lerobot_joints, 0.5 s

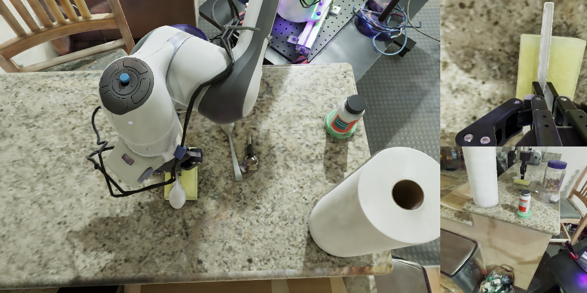R joints 9 35 5 -78 0 112 -35, 698 166 38, -3 3 -100, -73 69 4, 8. Camera 792 382 733, -26 -25 -93, -67 74 0
{"j1.pos": 8.6, "j2.pos": 35.3, "j3.pos": 5.3, "j4.pos": -78.3, "j5.pos": -0.2, "j6.pos": 112.3, "j7.pos": -34.9, "grip.pos": 10}

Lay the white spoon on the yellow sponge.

{"j1.pos": 8.8, "j2.pos": 35.3, "j3.pos": 5.0, "j4.pos": -78.8, "j5.pos": -1.8, "j6.pos": 113.7, "j7.pos": -36.4, "grip.pos": 0}
